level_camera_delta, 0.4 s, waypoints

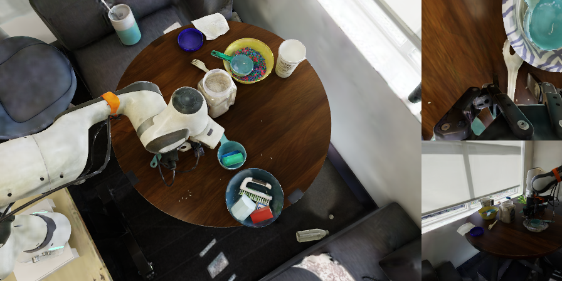R -50 945 284, -1 100 1, -27 -2 96, 47. Camera 968, 0 96 29, 100 0 0

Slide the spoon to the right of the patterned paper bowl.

R511516506499500498499
